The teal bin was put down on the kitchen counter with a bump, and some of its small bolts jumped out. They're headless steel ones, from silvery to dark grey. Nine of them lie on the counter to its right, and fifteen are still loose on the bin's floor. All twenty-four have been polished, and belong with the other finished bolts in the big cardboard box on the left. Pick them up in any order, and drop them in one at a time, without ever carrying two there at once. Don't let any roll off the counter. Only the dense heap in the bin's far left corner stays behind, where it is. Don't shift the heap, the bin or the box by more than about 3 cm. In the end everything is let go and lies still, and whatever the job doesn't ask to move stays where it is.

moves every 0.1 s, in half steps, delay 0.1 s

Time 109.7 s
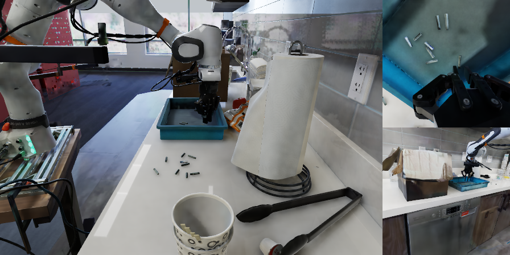C523 R518583470499600500568501573021e409467466

R492530510
R493520507
R493512507
R493508507
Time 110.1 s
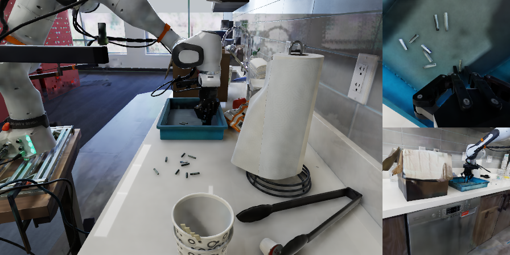C523 R517587470499600500568501573021e411468466

R491506508
R491504508
R491504508
R491504508502504498480
R491502508500504498480
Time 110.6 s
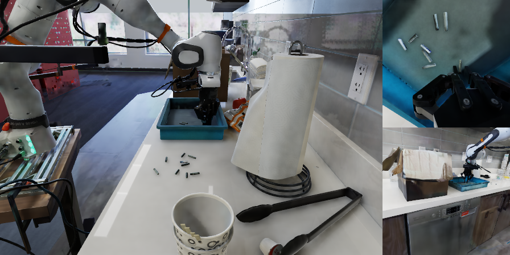C523 R518587471499600500568501573019e411468466

R489502506500502500483
R486502503500502500493
R488482502
R486462503
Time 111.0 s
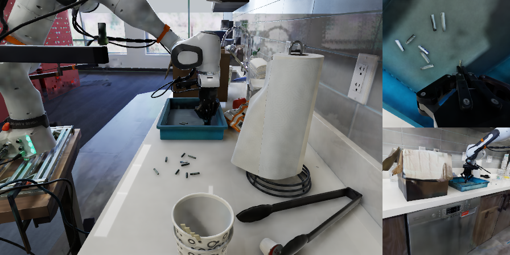C523 R518588471501600500569499573005e410468466

R489424516
R491386528502502500496
R488356553504504497496
R483342574504506497496
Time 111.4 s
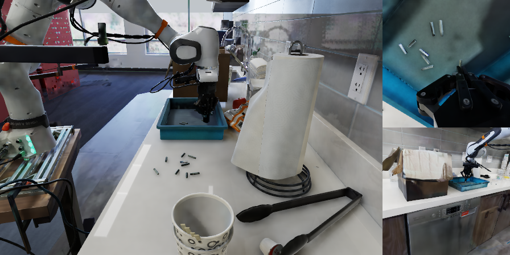C523 R517581474502600501569498572005e407465467

R477346594505508495496
R473356607507510495496
R472372611509510494496
R472382613509512494496
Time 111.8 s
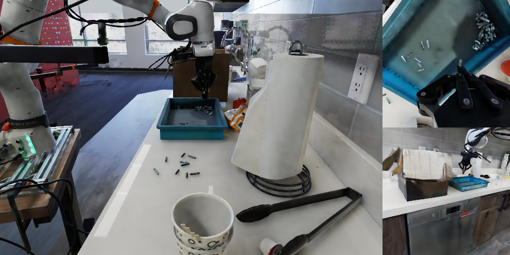C523 R516560490507600504572492569005e399457469

R473388617511512494496
R474392621511514492496
R474396623513514492496
R475398625513514492496
